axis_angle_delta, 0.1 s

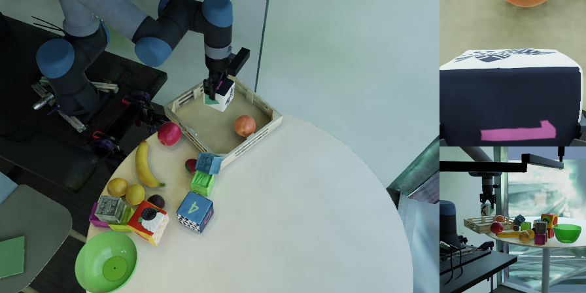R 494 151 147, 0 0 -100, -6 -100 0, 66. Camera 802 -492 924, -23 49 -84, 90 43 0

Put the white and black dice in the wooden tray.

position: 0.0 0.0 -3.8; gripper: 2.5
